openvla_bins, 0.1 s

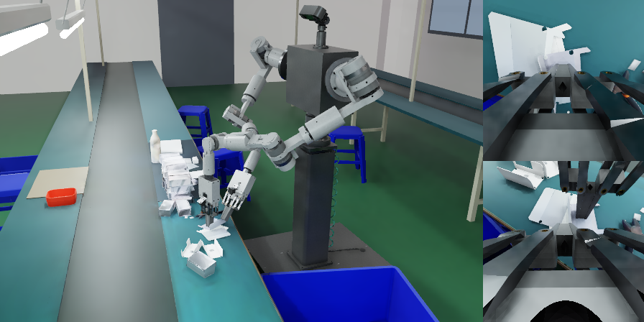R -68 234 1909, -43 88 -19, -74 -23 63, 0. L -133 259 1899, -1 94 35, -66 -27 71, 0. Camera 915, 0 -94 -34

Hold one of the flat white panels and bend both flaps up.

129 129 127 128 128 128 0 128 128 128 128 128 128 0
